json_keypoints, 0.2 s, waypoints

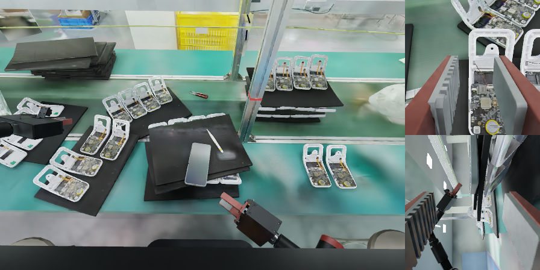R 320 -75 96, 62 78 0, -4 3 -100, 42. L 578 497 171, 74 -24 -63, -27 -96 4, 21. Base. Head 0 52. Camera 108 -1 697, 62 0 -79, 1 -100 1
{"right": {"points": [245.1, -168.6, 96.7, 320.9, -75.5, 127.2, 318.5, -73.8, 65.3]}, "left": {"points": [488.8, 525.2, 246.4, 572.5, 477.1, 172.2, 583.6, 516.6, 170.5]}, "base": [0.0, 0.0, 0.000], "head": [0.000, 0.899]}

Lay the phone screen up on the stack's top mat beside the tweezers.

{"done": true}
